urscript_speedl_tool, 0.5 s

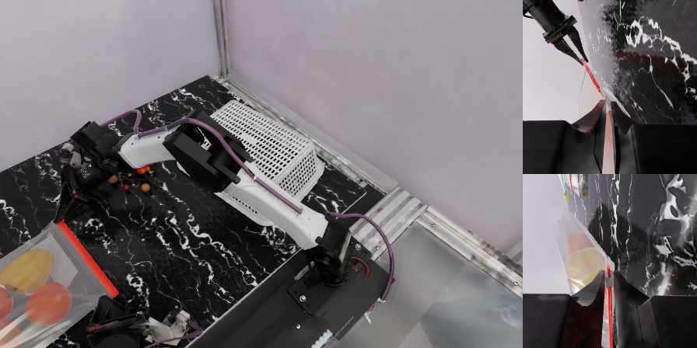R -461 650 413, -78 42 -47, 31 91 29, 8. L -298 652 221, -25 31 92, 6 95 -30, 6. Camera 698, 0 77 64, 100 0 0

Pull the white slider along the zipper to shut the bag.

speedl(in_tool([-0.003, -0.001, 0.001, 0.00, -0.01, 0.01]), a=5) # right
rq_move(255) # right
speedl(in_tool([-0.003, 0.000, 0.001, 0.01, -0.04, -0.01]), a=5) # left
rq_move(255) # left
